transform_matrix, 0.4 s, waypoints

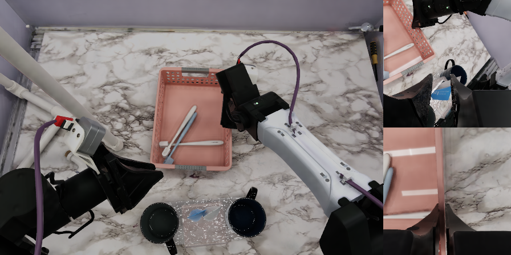R 424 -100 72, 48 4 -88, -4 -100 -7, 6. L 237 76 286, 60 -76 -26, -53 -62 57, 24. Camera 148 0 756, 34 1 -94, 2 -100 0
right matrix: 0.876 -0.045 0.480 0.424 -0.072 -0.997 0.038 -0.100 0.476 -0.067 -0.877 0.072; gripper: 0.006
left matrix: 0.593 -0.535 0.602 0.237 0.208 -0.621 -0.756 0.076 0.778 0.573 -0.256 0.286; gripper: 0.024

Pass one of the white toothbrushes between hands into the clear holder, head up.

right matrix: 0.814 -0.433 0.386 0.375 -0.397 -0.901 -0.174 -0.110 0.424 -0.012 -0.906 0.066; gripper: 0.000
left matrix: 0.592 -0.535 0.602 0.237 0.208 -0.620 -0.756 0.076 0.778 0.573 -0.256 0.287
